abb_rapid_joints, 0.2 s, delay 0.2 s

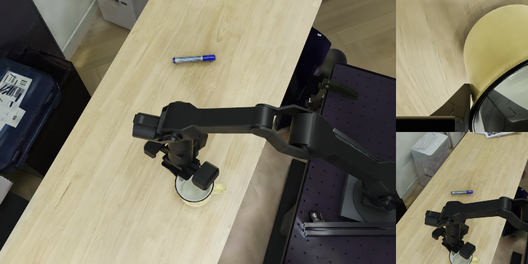R joints 5 144 114 -62 -17 112, 462 93 70, -7 29 -96, -95 27 15, 5. Camera 335 333 1057, 12 -35 -93, -95 -32 0
MoveAbsJ [5.1,144.4,114.0,-61.8,-17.1,111.9], vmax, fine, tool0;
g_MoveTo 5.0;

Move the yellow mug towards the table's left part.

MoveAbsJ [5.2,144.5,113.6,-61.0,-17.2,111.7], vmax, fine, tool0;
g_MoveTo 34.9;
